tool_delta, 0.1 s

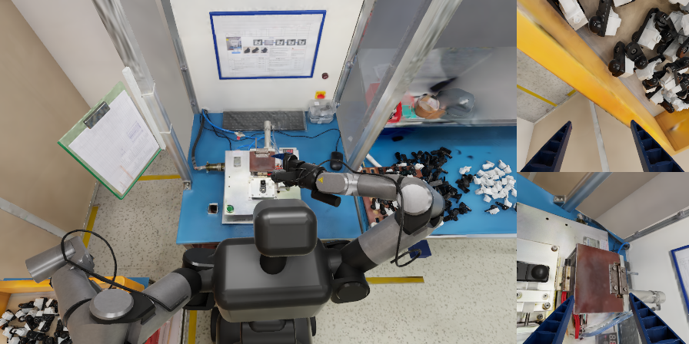R 64 945 576, -66 51 55, -2 -74 67, 62. L -605 982 172, -35 93 0, -55 -20 -81, 62. Camera 1213, 0 87 50, 100 0 0

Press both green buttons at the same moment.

R500500500500500500501 L490363507523500530501
